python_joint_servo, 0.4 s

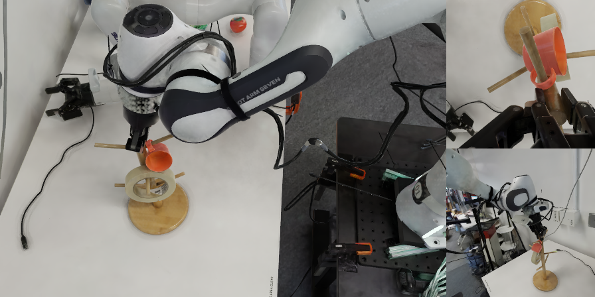R joints 2 16 0 -108 0 136 4, 674 21 327, 21 0 -98, 3 100 0, 23. Camera 441 471 1066, 7 -52 -85, -99 -13 0
arm.servo_j([0.036, 0.285, -0.003, -1.885, 0.001, 2.377, 0.074])
arm.gripper.move(0.023)

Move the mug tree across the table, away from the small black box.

arm.servo_j([0.035, 0.290, -0.004, -1.873, 0.001, 2.369, 0.074])
arm.gripper.move(0.000)
